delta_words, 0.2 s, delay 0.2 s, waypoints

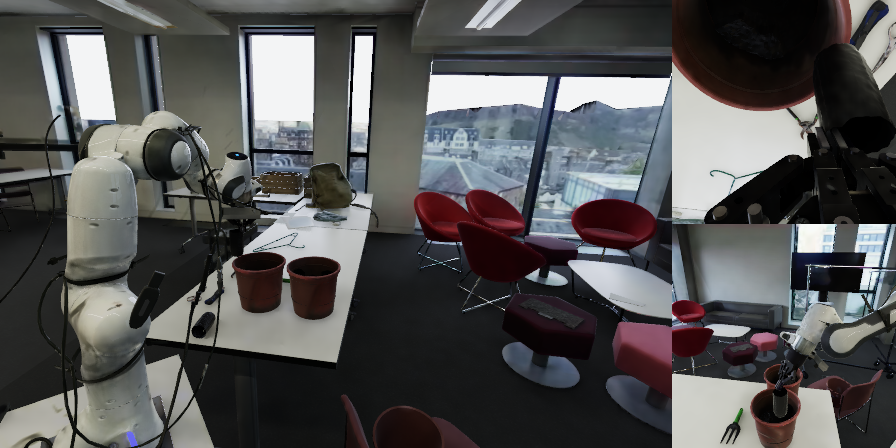R -365 398 1264, -11 89 44, -98 -1 -22, 4. Camera 735, 1 28 96, 100 -3 0

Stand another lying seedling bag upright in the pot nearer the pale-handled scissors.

R right 14 down 12 away 18 tipaway 6 ccw 9 tipleft 1 close 4
